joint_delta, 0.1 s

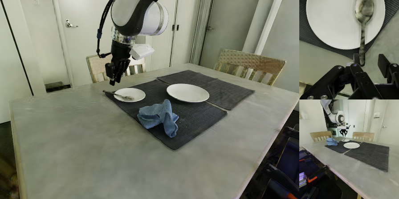R joints 15 48 1 -86 4 148 -15, 749 211 81, 23 11 -97, -42 91 1, 36. Camera 214 506 320, 65 -60 -47, -66 -75 6

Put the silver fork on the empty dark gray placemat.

R507524496543495472506501
